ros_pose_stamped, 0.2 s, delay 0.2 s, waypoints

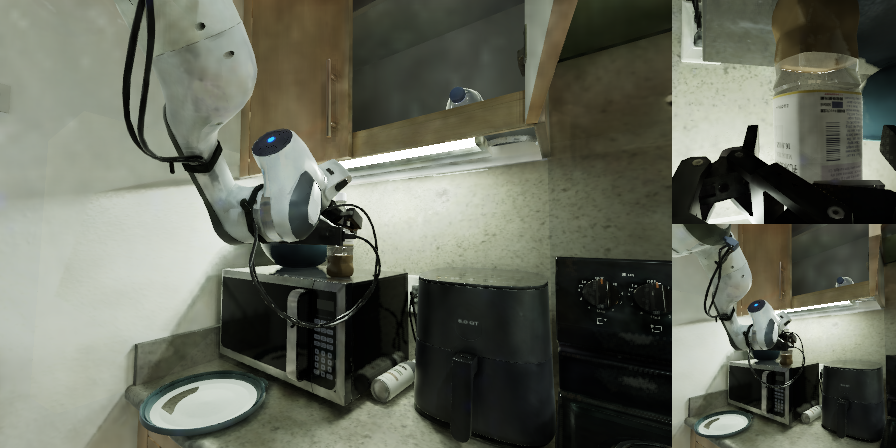R 755 73 394, 92 8 -39, -9 100 1, 88. Camera 66 -253 371, 90 43 6, 43 -90 1
pose: {position: {x: 0.7553, y: 0.0731, z: 0.3940}, orientation: {x: -0.035, y: 0.834, z: 0.028, w: 0.551}}
gripper: {position: 0.0880}

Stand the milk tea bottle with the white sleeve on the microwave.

pose: {position: {x: 0.6702, y: 0.0655, z: 0.4260}, orientation: {x: -0.040, y: 0.860, z: 0.024, w: 0.507}}
